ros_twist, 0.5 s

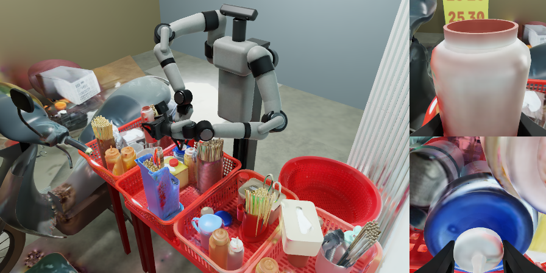R 311 -50 134, 0 0 -100, 99 16 0, 37. L 476 -69 331, 17 -98 -9, -99 -17 0, 43. Camera 1093 812 983, -61 -56 -56, -68 74 0

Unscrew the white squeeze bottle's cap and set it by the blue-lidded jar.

right_twist: {linear: {x: 0.001, y: -0.001, z: -0.002}, angular: {x: 0.00, y: 0.00, z: -0.01}}
right_gripper: {position: 0.052}
left_twist: {linear: {x: 0.000, y: 0.000, z: 0.000}, angular: {x: 0.00, y: 0.00, z: 0.00}}
left_gripper: {position: 0.000}
